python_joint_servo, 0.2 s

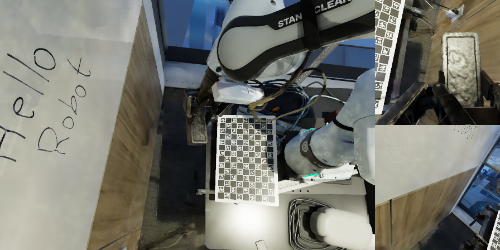R joints -7 -21 -15 -162 45 138 19, 377 -35 224, 29 49 -82, 90 15 41, 47. Camera 391 173 838, 2 -30 -95, -100 -8 0
arm.servo_j([-0.119, -0.375, -0.262, -2.830, 0.780, 2.405, 0.336])
arm.gripper.move(0.047)

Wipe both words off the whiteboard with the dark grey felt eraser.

arm.servo_j([-0.002, -0.566, -0.395, -2.885, 1.130, 2.531, -0.074])
arm.gripper.move(0.006)
